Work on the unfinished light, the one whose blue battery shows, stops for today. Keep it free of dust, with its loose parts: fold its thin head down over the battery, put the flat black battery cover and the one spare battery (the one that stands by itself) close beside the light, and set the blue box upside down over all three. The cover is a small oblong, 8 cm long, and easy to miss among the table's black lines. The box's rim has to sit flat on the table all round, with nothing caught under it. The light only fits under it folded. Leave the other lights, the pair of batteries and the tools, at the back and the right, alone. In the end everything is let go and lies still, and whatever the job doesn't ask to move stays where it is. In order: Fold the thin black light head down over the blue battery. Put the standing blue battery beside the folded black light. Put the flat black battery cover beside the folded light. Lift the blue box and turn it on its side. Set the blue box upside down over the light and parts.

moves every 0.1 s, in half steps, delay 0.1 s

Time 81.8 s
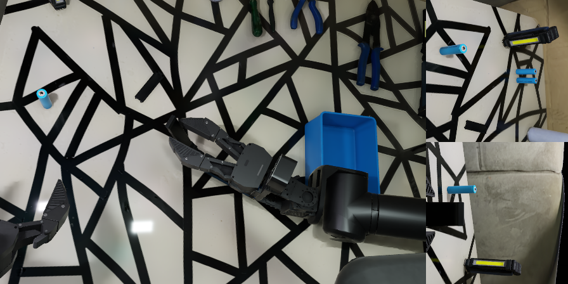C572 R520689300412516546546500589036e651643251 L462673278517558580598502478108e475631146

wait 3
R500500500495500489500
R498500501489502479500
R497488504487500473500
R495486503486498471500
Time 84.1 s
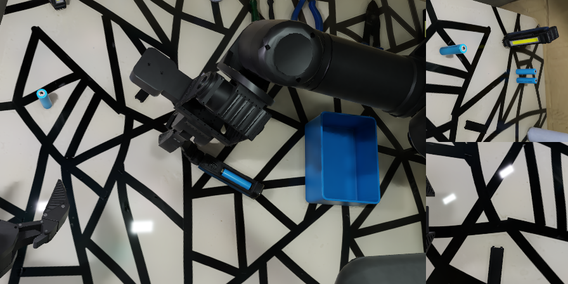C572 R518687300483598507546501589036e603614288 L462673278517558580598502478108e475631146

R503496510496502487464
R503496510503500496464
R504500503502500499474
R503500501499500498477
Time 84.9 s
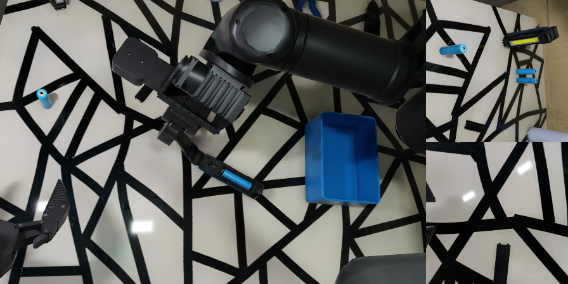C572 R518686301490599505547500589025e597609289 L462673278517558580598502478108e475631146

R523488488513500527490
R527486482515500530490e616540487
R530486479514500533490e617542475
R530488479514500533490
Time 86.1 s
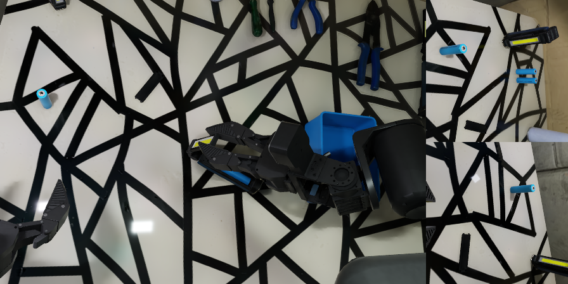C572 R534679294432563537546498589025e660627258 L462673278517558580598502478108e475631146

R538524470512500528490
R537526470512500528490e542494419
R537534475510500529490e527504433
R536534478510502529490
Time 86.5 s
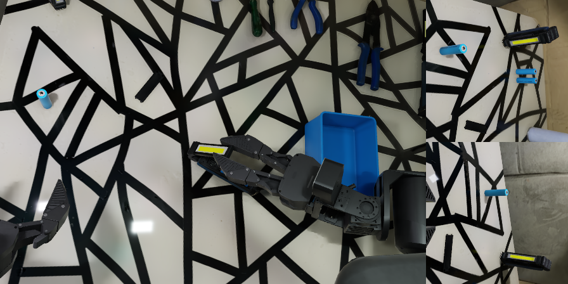C572 R540680290419540543546498589025e671626242 L462673278517558580598502478108e475631146

R533536481509502522490
R527534482508500521490
R513522491504500512514
R504516496498500501513
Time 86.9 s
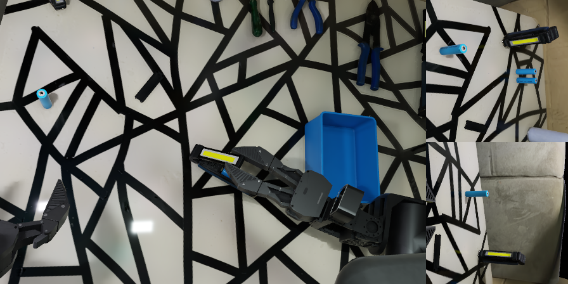C572 R545684287414522546547499589025e671629235 L462673278517558580598502478108e475631146

R499506498499500498511
R500504500
hold
hold
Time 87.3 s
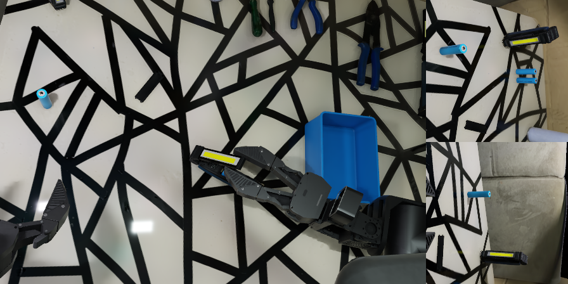C572 R545685287414522545547500589036e671628235 L462673278517558580598502478108e475631146

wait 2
R502480499496500493500
R502458499493500486500
R499436503490500480500
R498438505487500475500
R494458505489498474472
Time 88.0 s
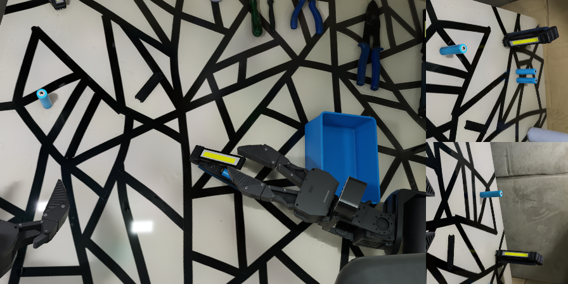C572 R546680286418538543547501588036e675622237 L462673278517558580598502478108e475631146

R492484506492498475472
R496510506494498479480
R496522504494498483494
R515540495493500486500
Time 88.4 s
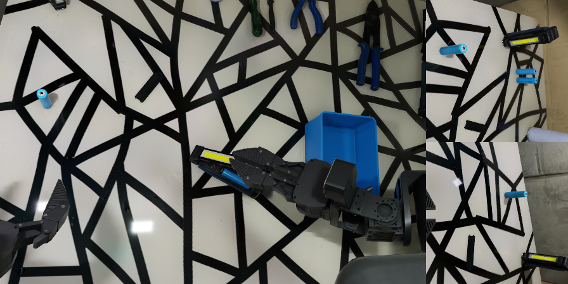C572 R546680286426555539546500589009e674619241 L462673278517558580598502478108e475631146

R532546488494500487500e504502485
R535544485494500487500e507500483
R528540488494502487500
R523538488495500489500
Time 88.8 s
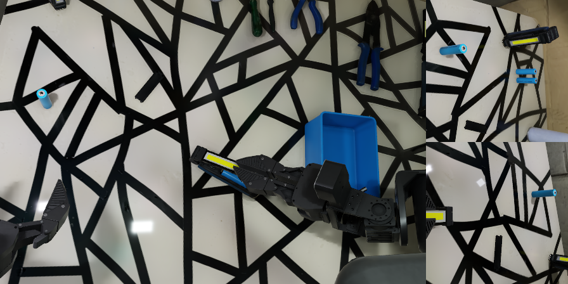C572 R551688284431563536546500589008e674620241 L462673278517558580598502478108e475631146

R520534490496500491500
R516528492496500493500
R511524495496500493500
R506522495496500493500
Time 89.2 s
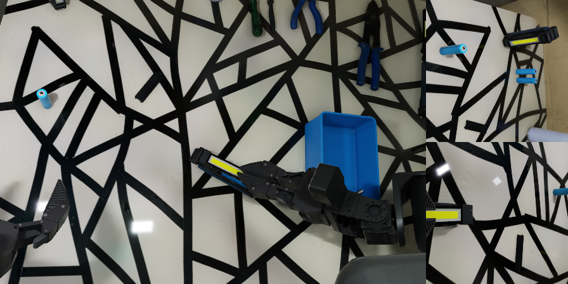C572 R554694282436568534546500589008e674621240 L462673278517558580598502478108e475631146

R505516497497500495500
R504514498497500495500
R504514500
R503510501498500496500
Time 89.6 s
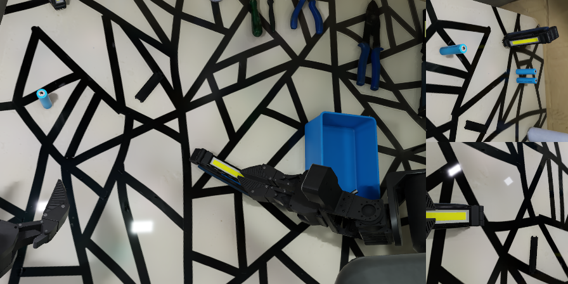C572 R556698281438572532546500589008e673622241 L462673278517558580598502478108e475631146

R504512498
R503510501499500498500
R503508501
R502506499
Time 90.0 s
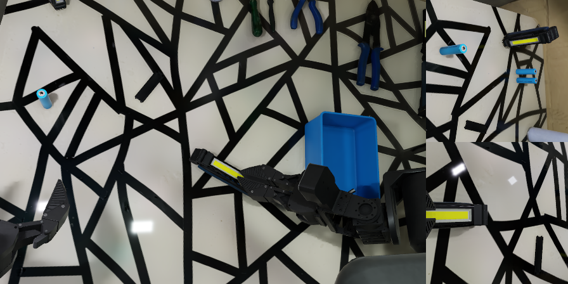C572 R556700281440573532546500589008e672622242 L462673278517558580598502478108e475631146

R504504498
R504504498
R504504498
R504504498
R504504498
R504504498
R504504498
R517464507496510496500
R530422516492520493500
R533418526496526496535
R537446524496530496535
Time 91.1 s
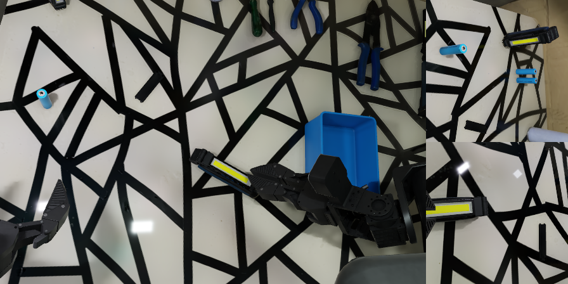C572 R561692282446577534556503583012e674619243 L462673278517558580598502478108e475631146

R537470515491532496526
R532476515491532496510
R535482512490534494500
R537484511490534494500
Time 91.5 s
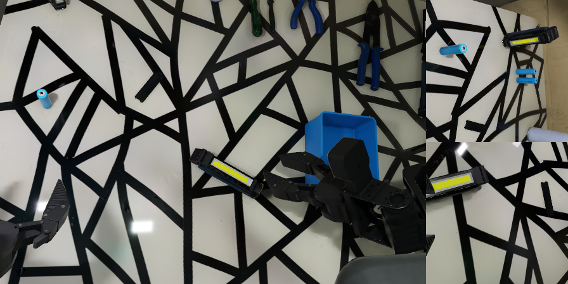C572 R569686284459582539574505567042e675616243 L462673278517558580598502478108e475631146

R536488509490532494500
R537488511490534494500
R534490510491534496500e496514496
R531492509491534496500e496516496
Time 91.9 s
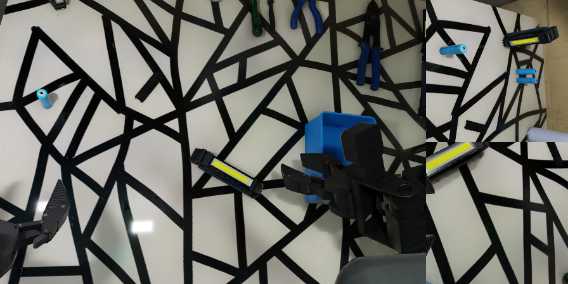C572 R578684286474587541589505545042e674616244 L462673278517558580598502478108e475631146

R538496505488534495500
R545496509488534495500
R547500513490532494500
R539504512491526496500
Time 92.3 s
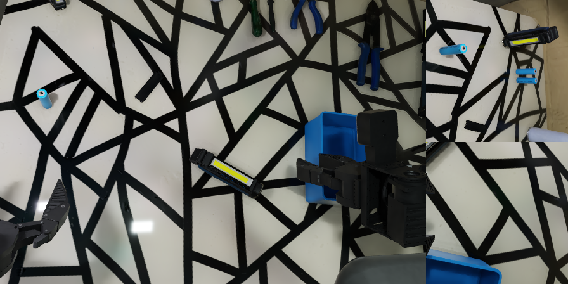C572 R586683287488592538598504522042e674618243 L462673278517558580598502478108e475631146

R531504509494522496500
R521502507496514497500
R515502504497510499500
R517502507497512499500
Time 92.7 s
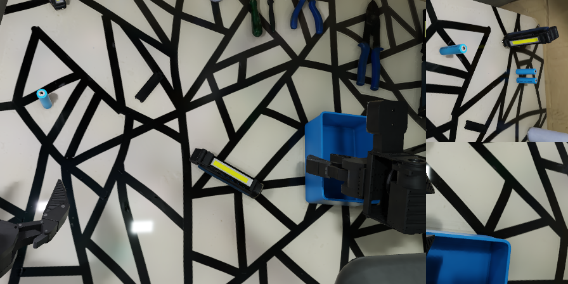C572 R592684288495593535600502509042e674617243 L462673278517558580598502478108e475631146

R516504505496512497500
R516502505498510496500
R511502504497508499500
R511502504497508499500
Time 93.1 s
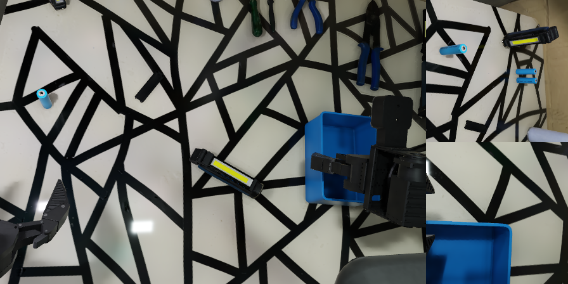C572 R595685288499594533600501502042e674617243 L462673278517558580598502478108e475631146

R514502506497510499500
R511502504497508499500e503488505
R506500504e501488506
R502498504
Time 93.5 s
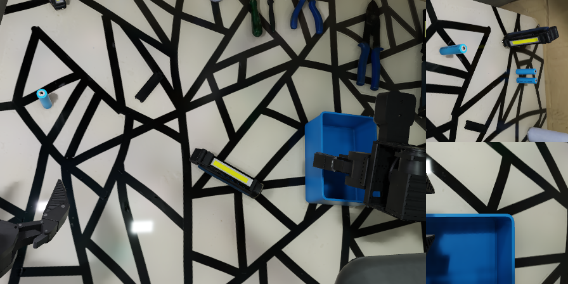C572 R596685289501595531600500496042e674616243 L462673278517558580598502478108e475631146

hold
hold
hold
L495516525494502501460
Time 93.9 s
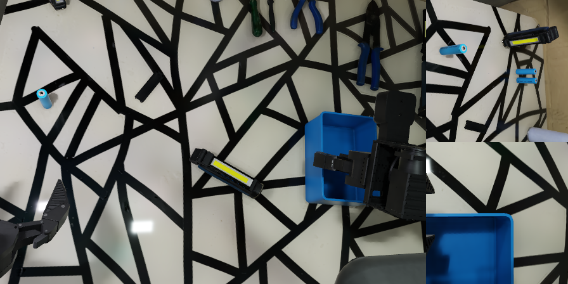C572 R596685289501595531600500496042e674616244 L462673278517558580598502478108e473632147

L491532549487504502460
L492532564488506504460
L495520543494506501473e435518548
L496520542494506501489e439514553
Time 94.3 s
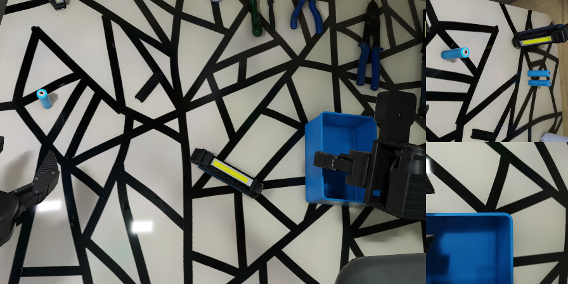C572 R597685289501595531600500496042e674616244 L460679287518564575597501476068e461638157

L490536552488504504500
L492534560487506502500
L496522542491504500500
L496518536494502501500
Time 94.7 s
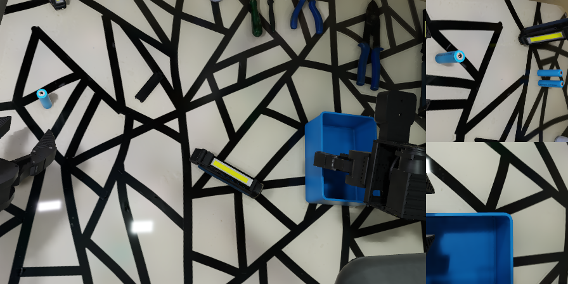C572 R597685289501595531600500496042e674616244 L459685296519570569596501472061e449642170

L496520533492504502500
L496518531494504501500
L496514524496502500500
L498512519
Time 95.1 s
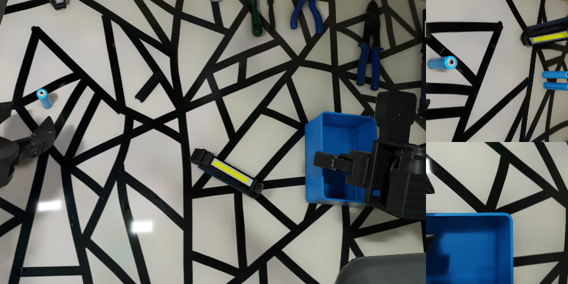C572 R597685289501595531600500496042e674616244 L458689302520573565595500470061e443643179

L499508516496502502500
L499510512
L498506510
L498506510497500499500
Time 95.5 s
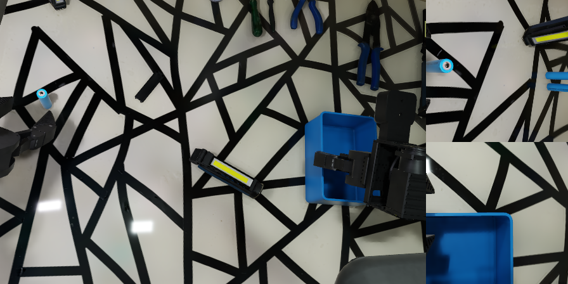C572 R597685289501595531600500496042e674616244 L457691305520575563595500469061e441644184

L496504511
L498506510498500501500
L499506507
L500504504
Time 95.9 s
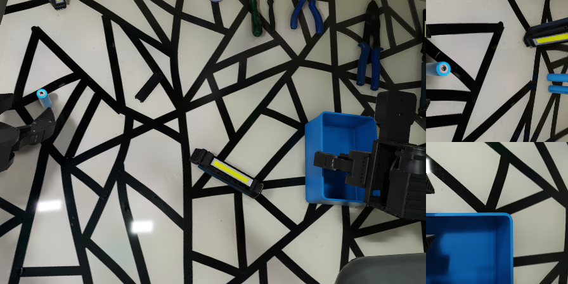C572 R597685289501595531600500496042e674616244 L457692307520575562595500469061e440644186

hold
hold
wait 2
L504524518498502501490
L512546537498502501490
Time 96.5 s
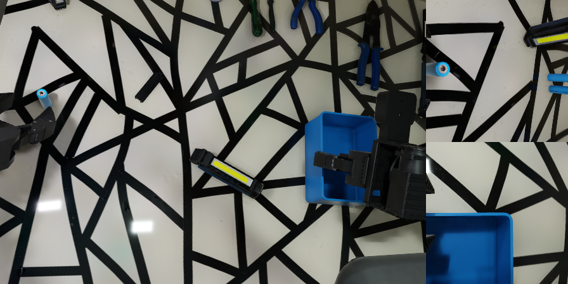C572 R597685289501595531600500496042e674616244 L457693308520576562595500469060e440645187

L510534524497500499492
L509524518
L507526523
L510532524
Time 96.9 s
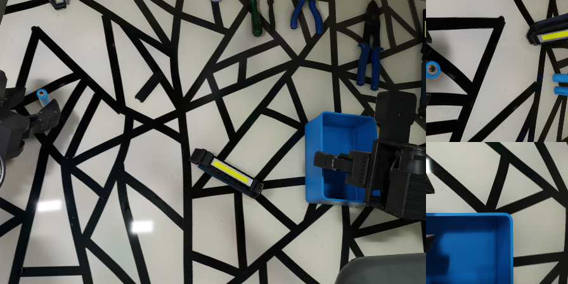C572 R597685289501595531600500496042e674616244 L459700313520577561595500469051e440646193

L510532524
L505518515500500500460
L503506505502500499460
L501500502502500499460
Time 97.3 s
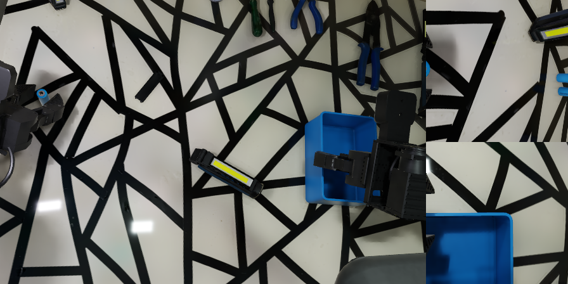C572 R597685289501595531600500496042e674616244 L460704317520576561595500469032e440648196

L501502497500500500478
L501502497500500500483
L501502497500500500483
L501502497500500500483
L502482499
L500462500
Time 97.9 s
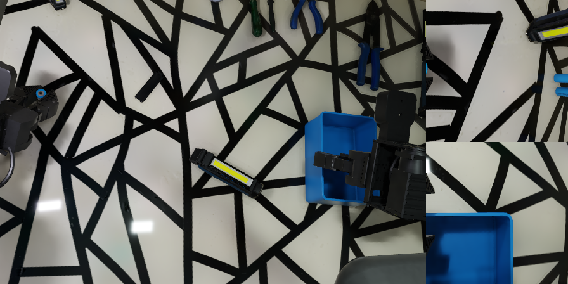C572 R597685289501595531600500496042e674616244 L460704317520576561595500469018e440648196

L500446504
L499442507
L499462507
L496482506
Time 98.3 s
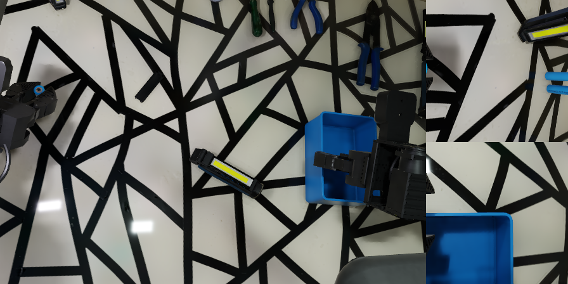C572 R597685289501595531600500496042e674616244 L460696317520577561595500469018e440647197

L499494503
L501496502
L501496502
L501496502
L501496502
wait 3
L526494489500502500490
L553490476500504500490
L569490468
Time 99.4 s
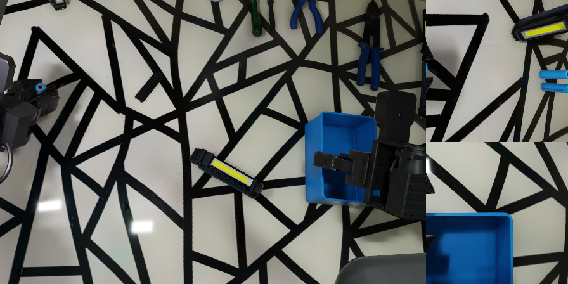C572 R597685289501595531600500496042e674616244 L463694316520576562595501468018e440648197

L547494477499504498490
L548496476499506498490
L556500470498506501490
L572500466499506498490
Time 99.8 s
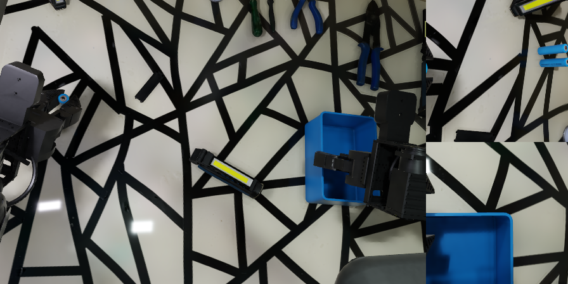C572 R597685289501595531600500496042e674616244 L474692311522576561594501465018e443650194

L544500480
L543502479499506498490e497496495
L555502472498506501490e498496492
L568502466498508501490
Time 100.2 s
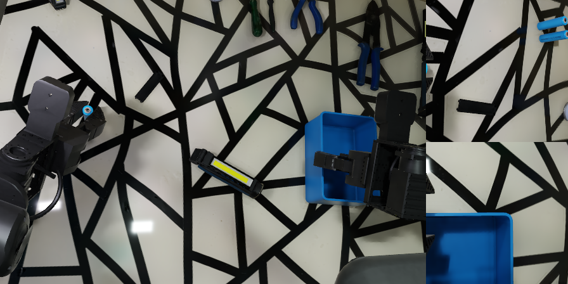C572 R597685289501595531600500496042e674616244 L484692306524576560593500462018e446652192

L543502479
L545504478499504498490
L556504470500504500490
L572502464499508498490e509504496
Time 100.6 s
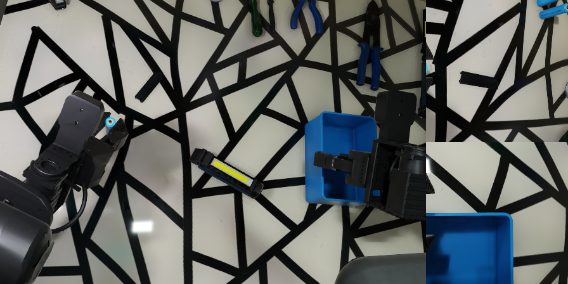C572 R597685289501595531600500496042e674616244 L494692301526576560591501459018e448653191

L545502478e494496501
L541502479498504501490
L555502472498506501490
L574498465499508498490e508506503
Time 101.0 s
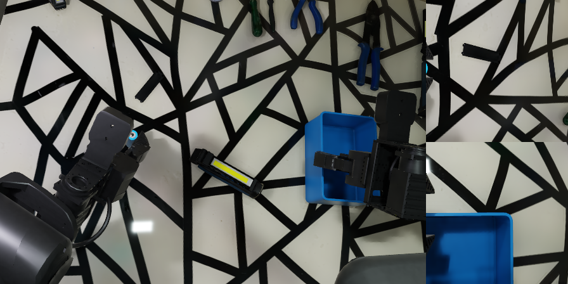C572 R597685289501595531600500496042e674616244 L504692296528576558590501456018e449654191

L545500478e492494502
L544502480500506500490
L556502474500506500490
L571500467499508498490
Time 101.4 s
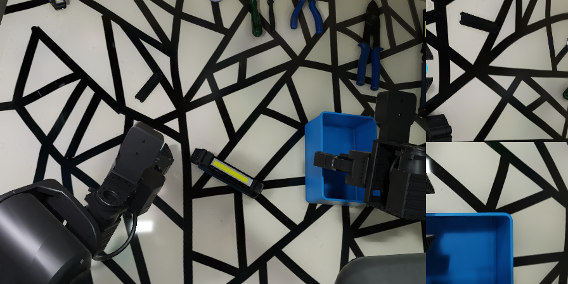C572 R597685289501595531600500496042e674616244 L515692291530576557588501453018e450655192

L544500480e494498510
L544508480500504500490e481492512
L547520477501506502490
L558520469499508498490
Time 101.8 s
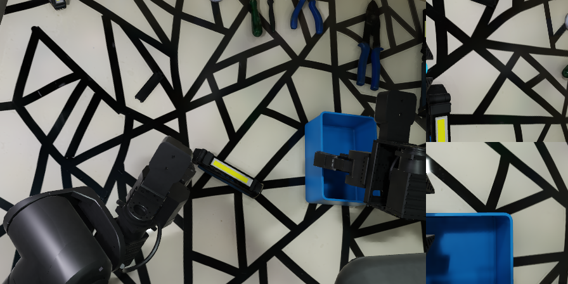C572 R597685289501595531600500496042e674616244 L525693287532576557587501450018e451656194

L538528479
L525534487
L516534487e484490504
L513528487e487492504
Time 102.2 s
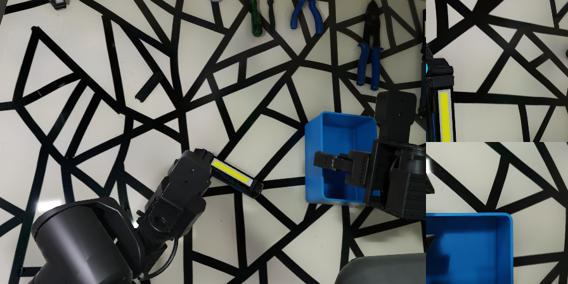C572 R597685289501595531600500496042e674616244 L532698284533576556586501449018e451656193

L511524490
L508520494
L508516494
L506514495
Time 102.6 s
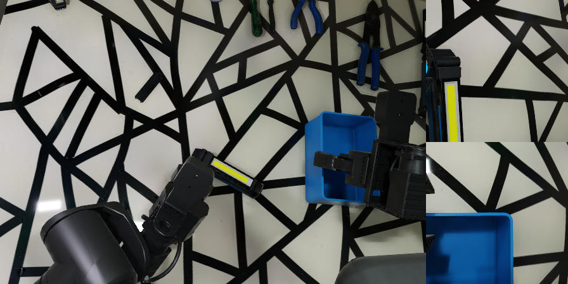C572 R597685289501595531600500496042e674616244 L534701282533576556586501448018e449655194

L506512495
L504512496
L504512496
L504510496
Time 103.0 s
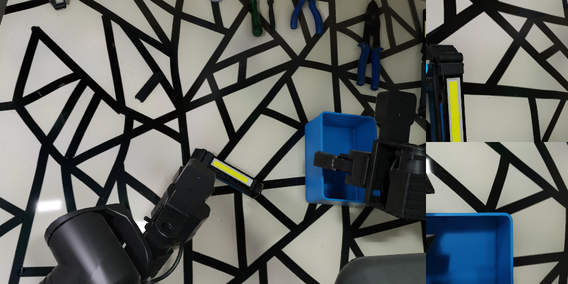C572 R597685289501595531600500496042e674616244 L535703282533576556586500448018e449655194

L503506496
L501504497
L501504497
L501504497
L501504497
L501504497
L501504497
L499504498
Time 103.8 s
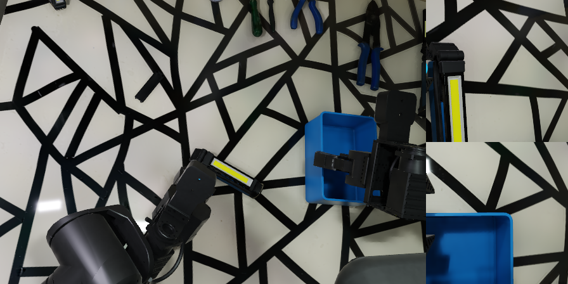C572 R597685289501595531600500496042e674616244 L536704282533576556586500448018e450655193

L499504498497500499528
L499504498498500501528
L500502500500500500524
L501496502502500499510
hold
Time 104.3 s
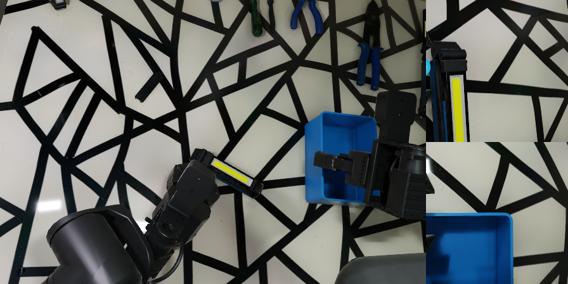C572 R597685289501595531600500496042e674616244 L536705281534576555585500448043e450655193

hold
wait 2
L495462494
L491426487
L488416499500500500495
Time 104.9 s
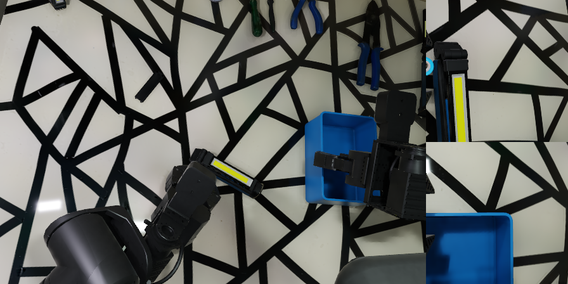C572 R597685289501595531600500496042e674616244 L535700279534577555585500448045e451656194

L483426511498498501495
L472454547493498508500e546540600
L466482571483500515500e475500669
L463498574481500516500e438468672
